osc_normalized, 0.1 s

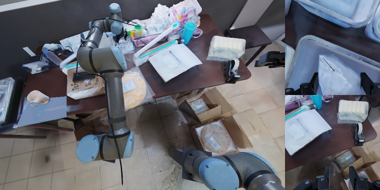R 374 -342 435, 50 0 -86, 1 -100 1, 38. L 903 396 16, 12 12 -98, 74 -68 1, 75. Camera 81 -6 749, 38 14 -92, 17 -98 -8

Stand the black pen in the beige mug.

[0.000, 0.000, 0.000, 0.000, 0.000, 0.000, 0.13, -0.001, 0.000, 0.102, 0.000, 0.000, 0.000, -0.71]
